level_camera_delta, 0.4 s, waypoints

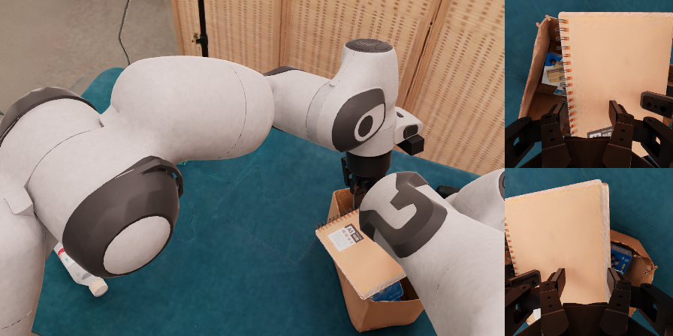R 265 824 434, -15 95 26, 40 30 -87, 50. L 211 829 525, 13 95 -27, 42 -30 -86, 50. Camera 1001, 0 80 60, 100 0 0

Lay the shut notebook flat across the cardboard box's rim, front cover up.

R496500494502500499500 L503496508499503499501
